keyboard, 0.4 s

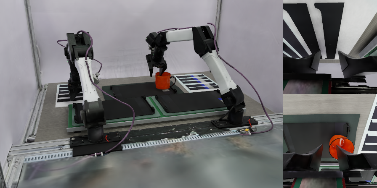R 84 466 1462, -13 84 52, 97 1 23, 51. L -365 540 1309, 6 100 2, 24 1 -97, 64. Camera 565, 0 38 93, 100 0 0

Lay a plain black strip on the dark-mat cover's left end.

R> r2 L> d1 f3 s1
